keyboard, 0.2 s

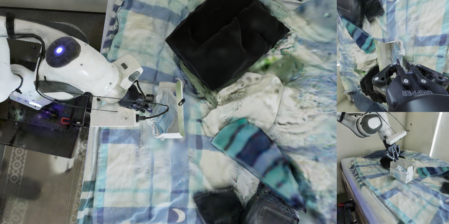R -71 709 115, 39 90 -19, -92 40 4, 21. Camera 969, 0 99 15, 100 0 0

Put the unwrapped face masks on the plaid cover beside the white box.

> f1
